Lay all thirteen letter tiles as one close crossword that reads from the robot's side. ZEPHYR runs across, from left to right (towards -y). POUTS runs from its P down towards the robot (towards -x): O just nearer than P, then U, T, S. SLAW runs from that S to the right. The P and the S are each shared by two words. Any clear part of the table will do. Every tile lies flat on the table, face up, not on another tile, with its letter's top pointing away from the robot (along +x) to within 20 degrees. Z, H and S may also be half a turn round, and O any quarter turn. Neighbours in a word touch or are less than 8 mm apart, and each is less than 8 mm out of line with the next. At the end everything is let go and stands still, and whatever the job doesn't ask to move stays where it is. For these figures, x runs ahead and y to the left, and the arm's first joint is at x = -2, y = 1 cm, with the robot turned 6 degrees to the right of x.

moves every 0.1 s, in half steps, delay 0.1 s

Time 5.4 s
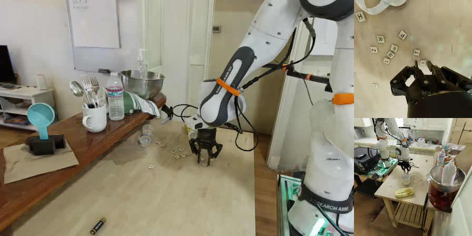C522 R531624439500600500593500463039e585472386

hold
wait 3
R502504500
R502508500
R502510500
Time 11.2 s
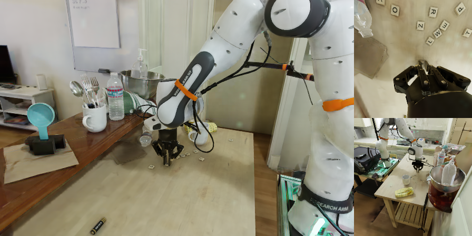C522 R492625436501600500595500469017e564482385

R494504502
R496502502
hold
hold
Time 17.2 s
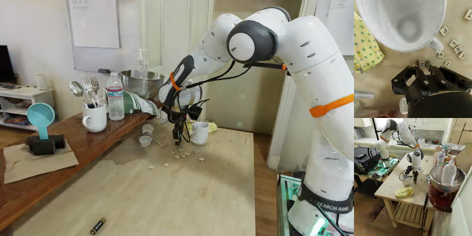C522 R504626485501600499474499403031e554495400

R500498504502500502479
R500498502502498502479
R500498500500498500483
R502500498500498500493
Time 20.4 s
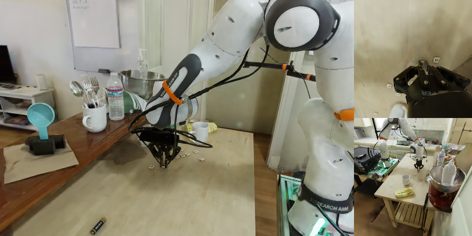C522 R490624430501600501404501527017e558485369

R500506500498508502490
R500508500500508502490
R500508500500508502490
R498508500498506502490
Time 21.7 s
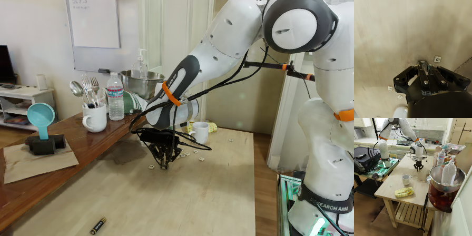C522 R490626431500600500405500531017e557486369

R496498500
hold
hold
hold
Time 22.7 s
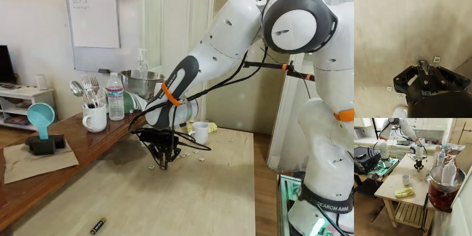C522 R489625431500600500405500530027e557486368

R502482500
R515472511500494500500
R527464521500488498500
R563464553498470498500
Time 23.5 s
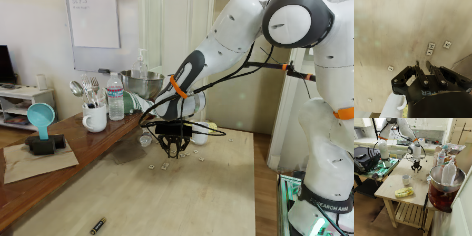C522 R505621449502600502400502502031e561483376

R634488603494422502500
R598500571496426504500
R564510543496428504500
R531516510498444502500
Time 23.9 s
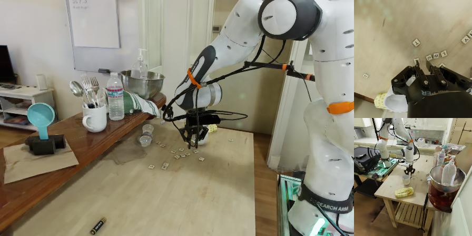C522 R523621466501600500406501466031e566481386

R512516491500458502500
R501514484500474502500
R501512484500484502500
R505510488500492500500
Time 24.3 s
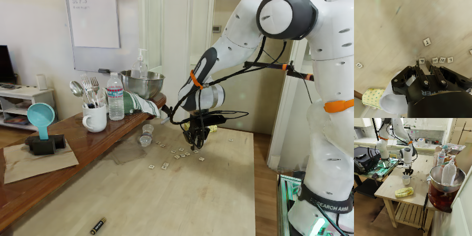C522 R524623466500600499413500451031e566481389

R508508492
R510506491
R510506491
R508504494
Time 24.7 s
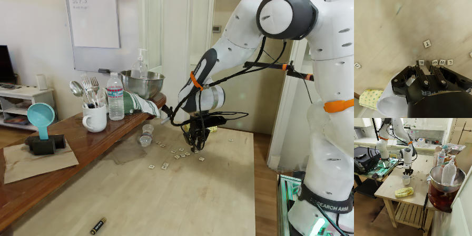C522 R525624465501600499414500450031e566481389

R506504494
R504502496
R504502496
R504500496
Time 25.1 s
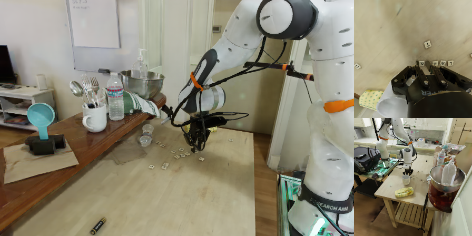C522 R525625465501600499414500450031e566481389

R504500496
R504498496
R502494496
R502492496
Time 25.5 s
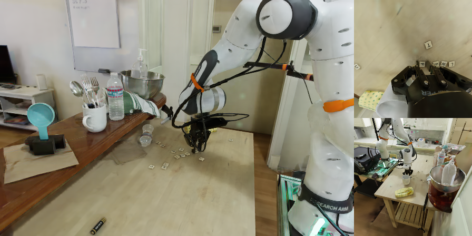C522 R526626464501600500414501449031e567481389

R500492496
R500494496
R500498498
hold
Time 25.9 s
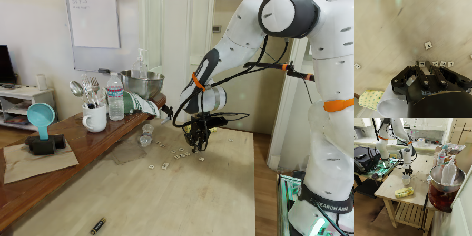C522 R526624464500600500414500449031e568480389

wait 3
R498506502
R496510502
R498512502
R498512504
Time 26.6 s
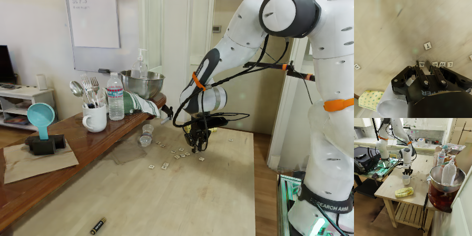C522 R526625463500600499414499449031e568480390

R498512506
R498512506
R498512506
R498512506
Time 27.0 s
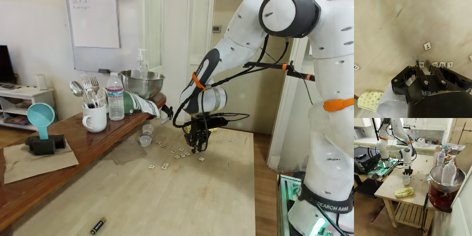C522 R526625463500600499414499449031e568480390

R498510506
R498510506
R498506504
R496502502
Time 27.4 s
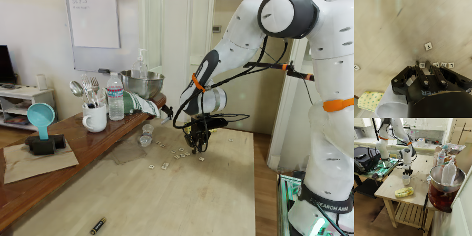C522 R526626464501600500414500449031e567481390

R494498502
R496498502
R496498500500500502479
R496498500500500502479
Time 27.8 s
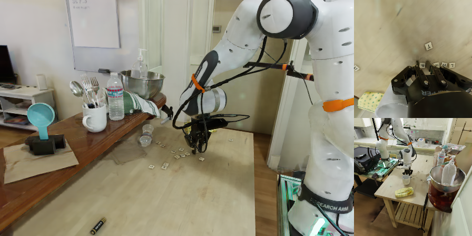C522 R526626464500600500414500449027e567481390

R498498500500498500483
R500500500500498500493
R500500500500498500493
R500498500500498500493
R500492500
R500484500
R500480500
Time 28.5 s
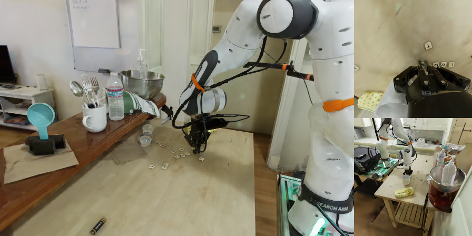C522 R525626464500600500414500449017e567481390

R502474498
R495466486500504500490
R487460475498508500490
R461460442498524500490
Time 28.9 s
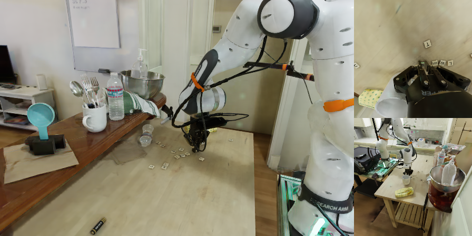C522 R524624465499600502414500450017e567480388

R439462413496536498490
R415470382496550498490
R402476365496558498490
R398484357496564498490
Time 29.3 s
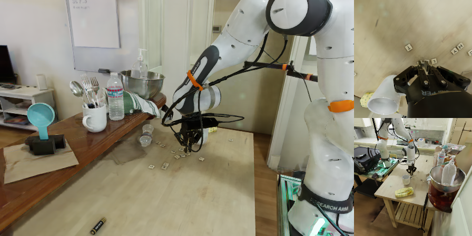C522 R510620451498600502405499468017e568479382

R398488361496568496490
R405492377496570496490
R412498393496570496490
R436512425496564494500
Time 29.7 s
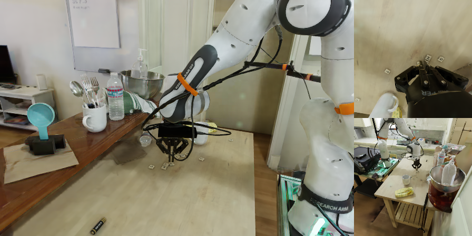C522 R493619430497600501400497501007e565479374

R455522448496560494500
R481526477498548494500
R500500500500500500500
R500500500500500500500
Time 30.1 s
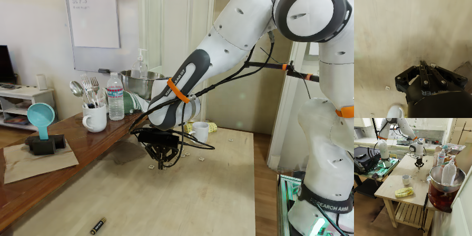C522 R487622424498600502402498521007e562482370

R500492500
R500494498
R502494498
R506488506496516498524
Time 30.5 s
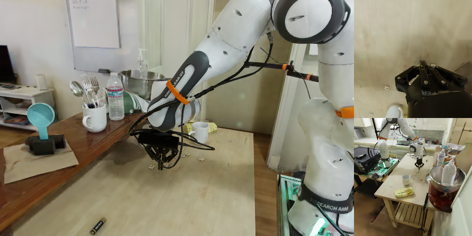C522 R487622424498600502402498519007e561482370

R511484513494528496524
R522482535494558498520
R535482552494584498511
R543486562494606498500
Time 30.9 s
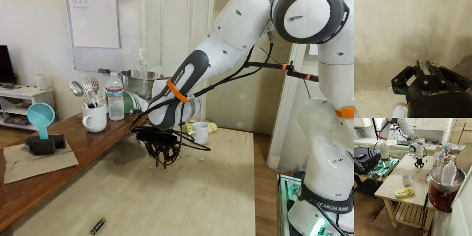C522 R488621429498600502408497540031e561482371

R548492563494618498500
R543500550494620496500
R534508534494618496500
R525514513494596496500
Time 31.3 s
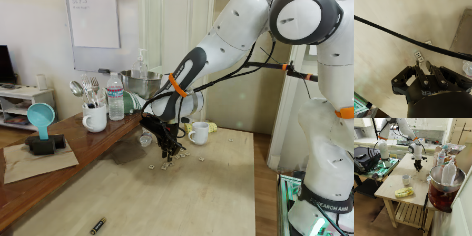C522 R494620439497600501446497584031e561482371

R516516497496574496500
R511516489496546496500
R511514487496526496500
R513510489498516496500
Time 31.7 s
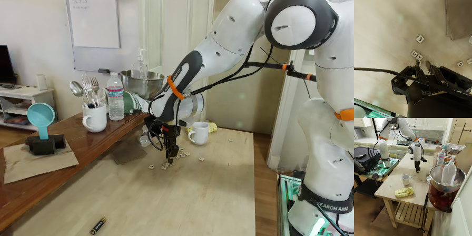C522 R495623439498600501470498596031e559484370

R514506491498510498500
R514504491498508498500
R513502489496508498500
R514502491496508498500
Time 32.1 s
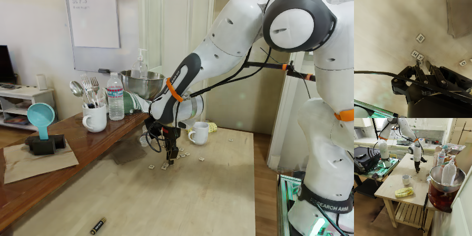C522 R495624439499600501472498596031e558485370

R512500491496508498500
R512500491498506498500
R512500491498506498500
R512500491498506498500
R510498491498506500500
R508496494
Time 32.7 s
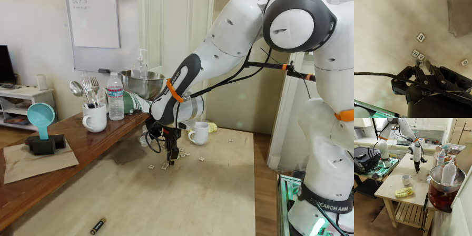C522 R496624438499600501474499597031e558485369

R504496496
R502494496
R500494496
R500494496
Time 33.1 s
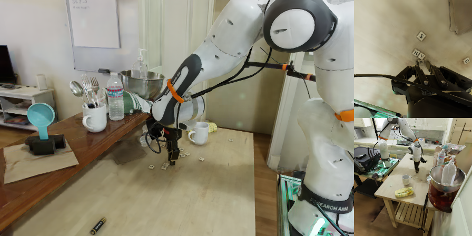C522 R497624438500600501475499597031e558485369

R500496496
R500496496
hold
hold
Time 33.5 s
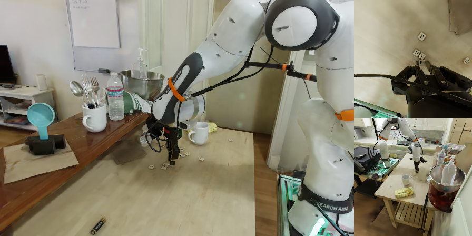C522 R497624438499600500476499597031e559484369

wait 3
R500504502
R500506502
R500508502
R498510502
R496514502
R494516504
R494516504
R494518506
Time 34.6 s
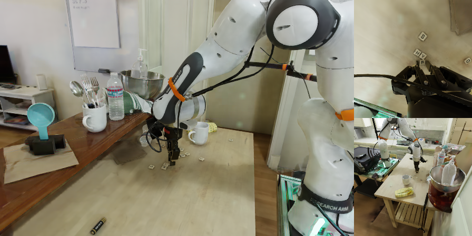C522 R497624437499600500475500597031e559484370

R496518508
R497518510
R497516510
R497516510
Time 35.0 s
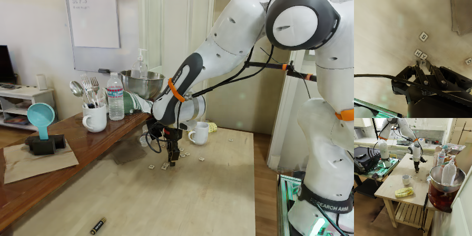C522 R497625436499600500476500597031e559484370

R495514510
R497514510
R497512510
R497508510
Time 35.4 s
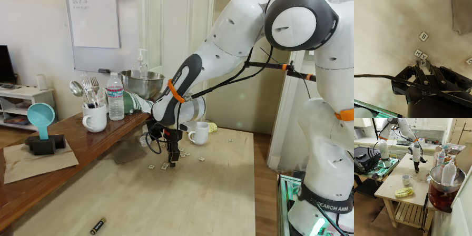C522 R497626437499600500476500597031e558485370

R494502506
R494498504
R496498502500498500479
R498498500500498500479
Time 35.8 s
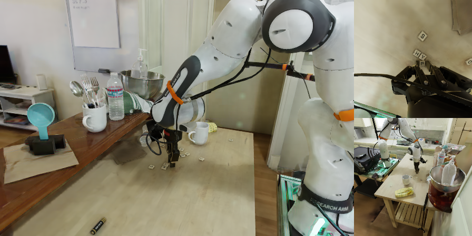C522 R497626438499600501475499597028e557485370

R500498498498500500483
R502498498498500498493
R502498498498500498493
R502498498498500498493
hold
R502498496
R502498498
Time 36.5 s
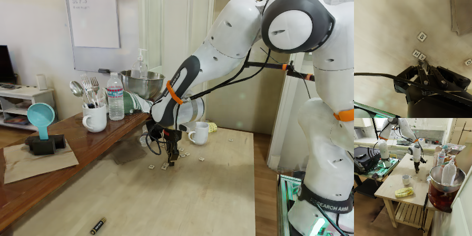C522 R497626438499600500475499597017e557485370

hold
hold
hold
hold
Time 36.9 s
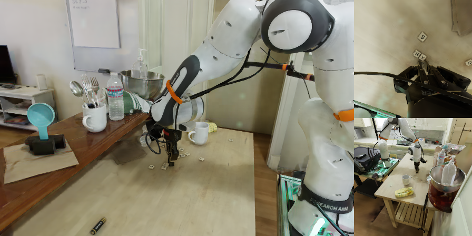C522 R497626437499600500475500597017e557485370

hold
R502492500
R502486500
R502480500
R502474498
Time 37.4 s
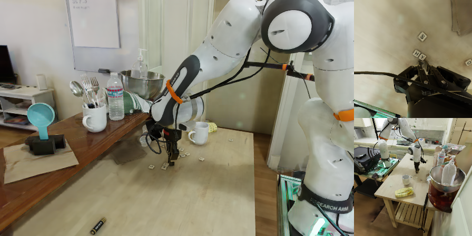C522 R497625438500600500474500597017e557485370

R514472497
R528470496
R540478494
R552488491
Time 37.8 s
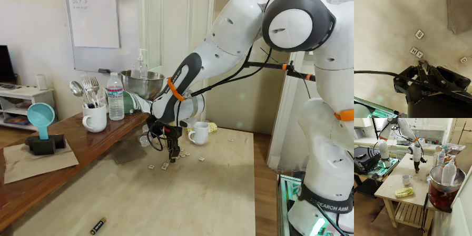C522 R499623441501600501473499596017e559484370

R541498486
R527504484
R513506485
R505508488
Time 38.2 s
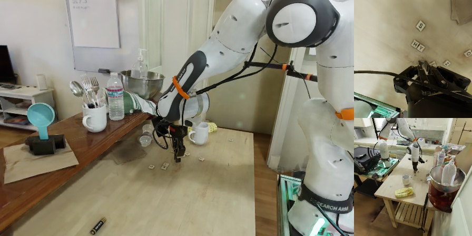C522 R504624441502600499475501597017e560483371

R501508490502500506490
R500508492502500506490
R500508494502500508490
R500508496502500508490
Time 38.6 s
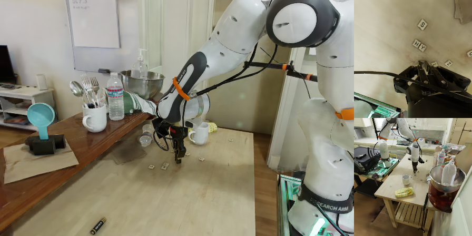C522 R504624440502600499475501597017e560483371

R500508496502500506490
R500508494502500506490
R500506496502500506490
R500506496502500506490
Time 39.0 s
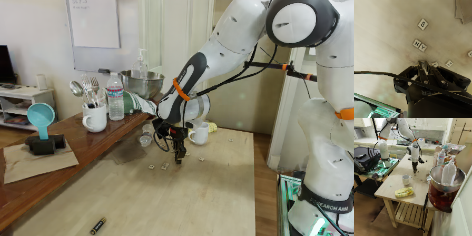C522 R504625440502600499475501597017e560483371

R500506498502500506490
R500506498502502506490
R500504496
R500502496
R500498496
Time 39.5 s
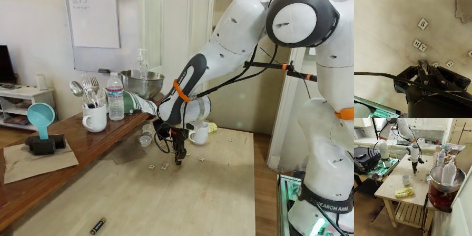C522 R504626440500600501475499597017e560483371

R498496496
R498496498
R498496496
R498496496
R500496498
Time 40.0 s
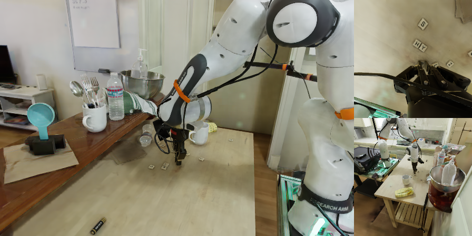C522 R504626440500600501475499597017e560483371

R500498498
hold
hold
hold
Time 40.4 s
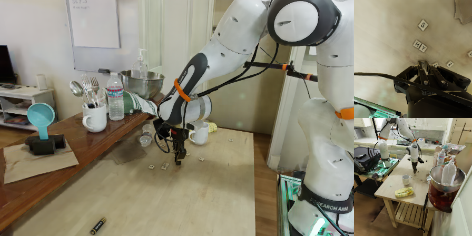C522 R504625439499600500475500597017e561482371

hold
R502502500500498500514
R500502500500498500514
R500492500500500500514
R500482500
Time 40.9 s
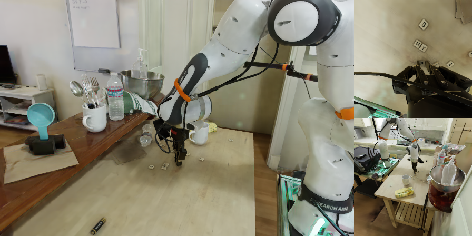C522 R504625439499600500475500597031e561482372

R500480502500492500500
R500480502500482500500
R502482502500458498500
R504486502500438498500
